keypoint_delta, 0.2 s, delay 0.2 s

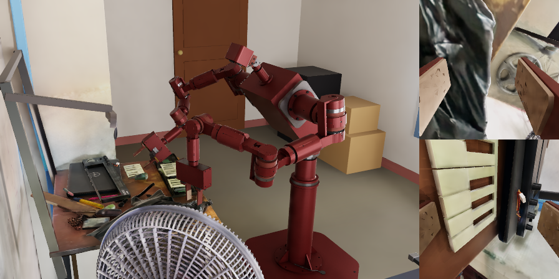R -345 828 1970, -78 56 -27, -53 -83 -18, 74. L -58 760 1432, 1 100 0, 74 -1 -67, 48. Base. Head 0 63. Camera 876, 0 34 94, 100 0 0

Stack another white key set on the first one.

R506486502504503502498496500 L500500500504500497497500503 B500500500 E500500
